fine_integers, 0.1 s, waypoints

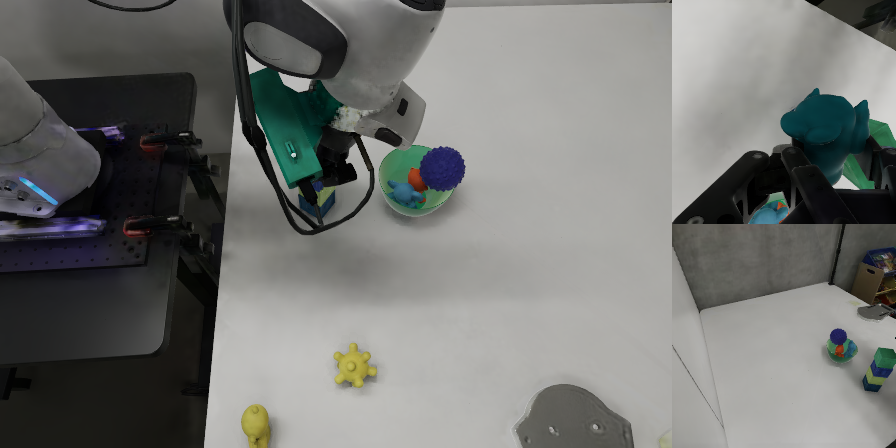R 449 -86 264, -26 17 -95, -33 91 25, 42. Camera 461 -462 789, 3 46 -89, 100 -6 0
44943,-8632,26361,5426,-28448,-3219,4206

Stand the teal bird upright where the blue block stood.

42077,-550,28860,2903,-29093,-3644,190
